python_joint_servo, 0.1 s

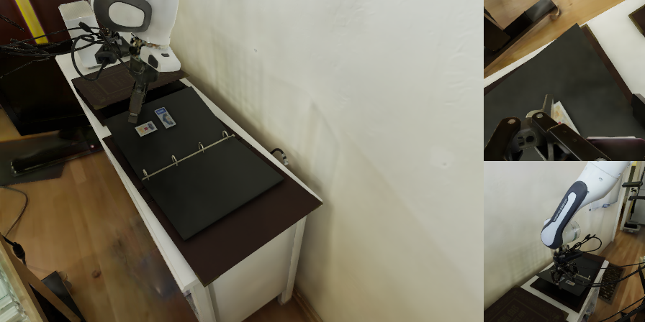R joints 31 45 -21 -113 39 128 22, 477 127 79, -36 19 -91, 63 77 -9, 80. Camera 182 -589 570, 50 52 -69, 70 -72 -3
arm.servo_j([0.533, 0.777, -0.368, -1.974, 0.679, 2.242, 0.392])
arm.gripper.move(0.080)

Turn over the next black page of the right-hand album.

arm.servo_j([0.536, 0.735, -0.393, -2.017, 0.665, 2.240, 0.391])
